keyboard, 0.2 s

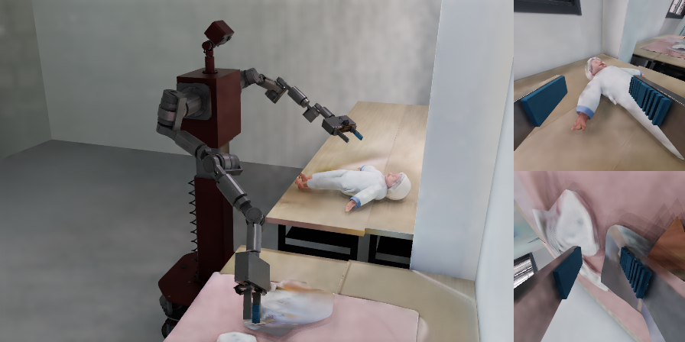R -14 853 1164, -2 68 -73, 42 67 61, 44. L 463 676 2311, 47 33 -82, -87 1 -49, 74. Base. Camera 888, 0 34 94, 100 0 0

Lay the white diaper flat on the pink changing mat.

R> d1 f5 w17 i2 q2 j1 z3 L> a1 r1 s1 B 0 0 -0.1
